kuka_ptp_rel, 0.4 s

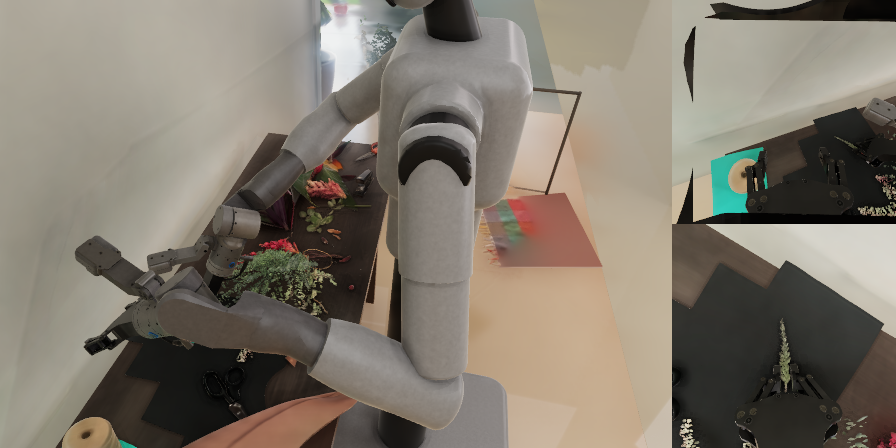R joints 49 0 -87 -57 85 37 -34, 456 111 19, 37 25 -89, 56 -83 0, 14. L joints 9 25 -18 -116 -9 57 -33, 461 322 231, 77 -22 -60, -27 -96 1, 72. Camera -2 744 848, 18 -76 -62, -97 -23 0

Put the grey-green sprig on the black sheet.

R: PTP_REL {A1 0.07, A2 -0.33, A3 -0.06, A4 0.68, A5 -0.18, A6 -0.05, A7 0.43}
R: GRIP(8.8)
